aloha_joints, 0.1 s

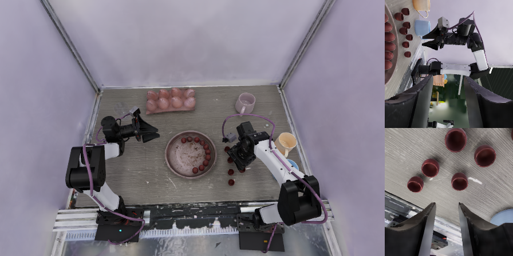R joints 17 85 60 -57 -6 -24, 234 -227 98, 9 15 -99, 67 -74 -5, 34. L joints 6 99 40 60 79 -92, 328 166 211, 29 -96 -1, 3 0 100, 46. Camera -105 -13 1002, 50 2 -86, 5 -100 0
[0.099, 1.736, 0.693, 1.053, 1.383, -1.610, 0.52, 0.294, 1.489, 1.050, -1.003, -0.111, -0.422, 0.39]

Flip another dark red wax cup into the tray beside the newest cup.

[0.099, 1.736, 0.693, 1.053, 1.383, -1.610, 0.51, 0.253, 1.480, 0.997, -0.915, -0.064, -0.349, 0.38]
